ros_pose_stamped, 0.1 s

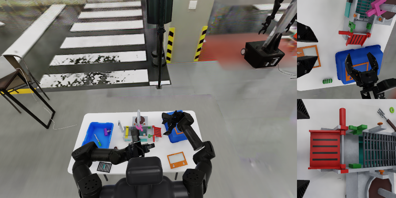R 525 -164 126, -4 53 -85, 100 -1 -5, 103. L 312 -50 315, 45 -42 -79, -2 -89 46, 27. Camera -77 -35 1304, 64 -1 -77, -5 -100 -2
right_pose: {position: {x: 0.5250, y: -0.1643, z: 0.1259}, orientation: {x: -0.687, y: -0.672, z: -0.180, w: 0.212}}
right_gripper: {position: 0.1034}
left_pose: {position: {x: 0.3120, y: -0.0503, z: 0.3149}, orientation: {x: 0.945, y: 0.042, z: 0.226, w: 0.232}}
left_gripper: {position: 0.0269}

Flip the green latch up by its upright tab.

right_pose: {position: {x: 0.5252, y: -0.1641, z: 0.1259}, orientation: {x: -0.687, y: -0.672, z: -0.181, w: 0.211}}
right_gripper: {position: 0.1032}
left_pose: {position: {x: 0.3598, y: -0.0441, z: 0.2913}, orientation: {x: 0.961, y: 0.017, z: 0.249, w: 0.121}}
left_gripper: {position: 0.0274}
